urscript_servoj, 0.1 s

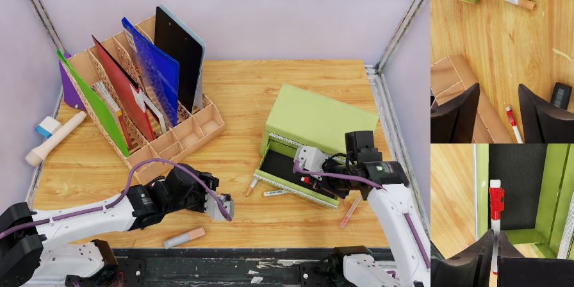R joints 4 56 48 -57 -20 -64, 208 -264 137, 36 37 -85, 91 -35 23, 9. L joints -57 68 33 -1 0 54, 214 36 116, 45 -67 -59, -75 7 -65, 44. Camera -167 7 972, 51 1 -86, 2 -100 -1
servoj([0.0711, 0.9747, 0.8324, -1.0000, -0.3562, -1.1162]) # right
rq_move(231) # right
servoj([-0.9892, 1.1916, 0.5767, -0.0133, -0.0074, 0.9472]) # left
rq_move(130) # left

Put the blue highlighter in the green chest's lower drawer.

servoj([0.1214, 0.9603, 0.8024, -0.8756, -0.2392, -1.0464]) # right
rq_move(255) # right
servoj([-0.7691, 1.1397, 0.5888, -0.3148, 0.3117, 1.0528]) # left
